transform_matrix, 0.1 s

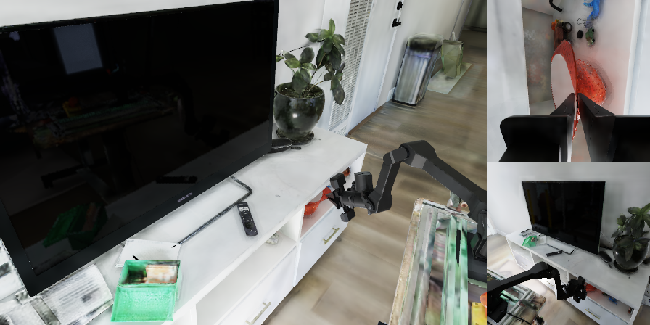R 408 -378 119, 77 -46 -45, -43 14 -89, 3. Camera 345 737 944, 31 -79 -54, -93 -38 2
matrix: -0.473 -0.434 0.767 0.408 -0.877 0.144 -0.459 -0.378 0.089 -0.890 -0.448 0.119; gripper: 0.003

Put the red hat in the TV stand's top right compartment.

matrix: -0.469 -0.420 0.777 0.411 -0.879 0.140 -0.455 -0.380 0.082 -0.897 -0.435 0.115; gripper: 0.000
